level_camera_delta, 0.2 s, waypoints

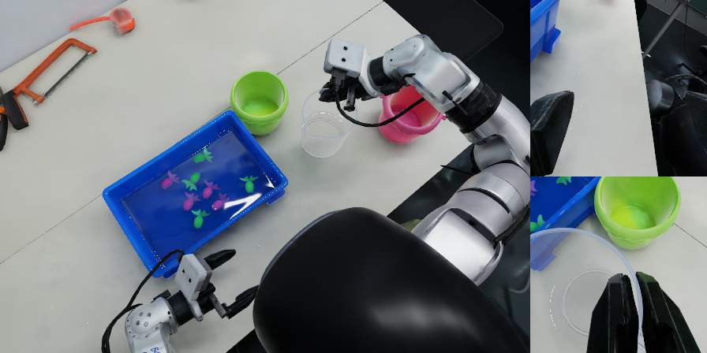R 105 558 337, -65 75 12, 18 -1 98, 8. L -39 633 40, 81 29 52, 59 -41 -70, 80. Camera 726, 0 95 31, 100 0 0

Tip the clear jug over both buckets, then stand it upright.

R496492497498498503492 L500500500
